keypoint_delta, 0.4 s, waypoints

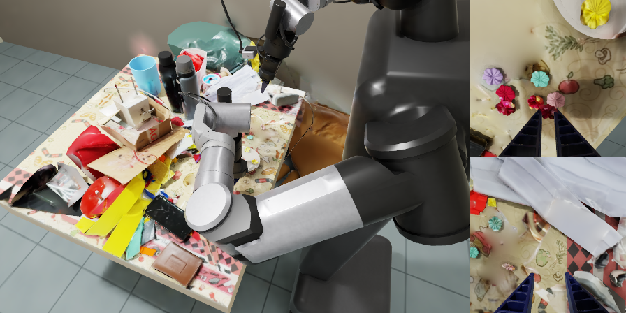R 101 619 801, -25 96 10, 36 0 93, 34. L -28 699 427, 1 100 0, 100 -1 8, 15. Camera 746, 0 79 62, 100 1 0

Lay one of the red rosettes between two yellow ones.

R500500500498500496501500505 L537498565485499503516499496
